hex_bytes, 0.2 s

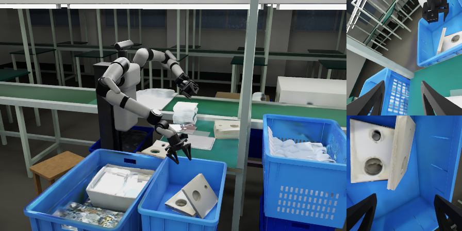R 50 706 1308, 43 88 -20, 80 -48 -36, 70. L 113 508 1735, 17 22 -96, -65 75 5, 45. Camera 812, 0 34 94, 100 0 0

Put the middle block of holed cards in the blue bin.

8018117D08008008003938008008008008008007EB
